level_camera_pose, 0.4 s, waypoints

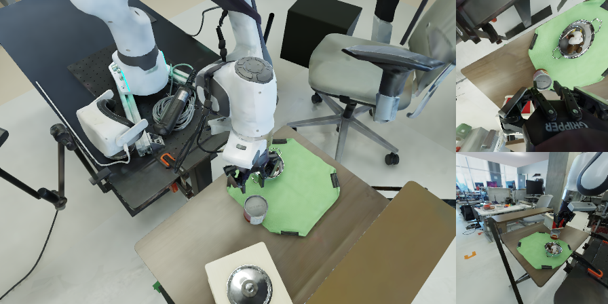R 62 692 374, 5 99 -14, 94 0 34, 48. Camera 810, 0 82 57, 100 0 0
R515673344505599486594500534048

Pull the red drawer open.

R500674310512594468593500537048
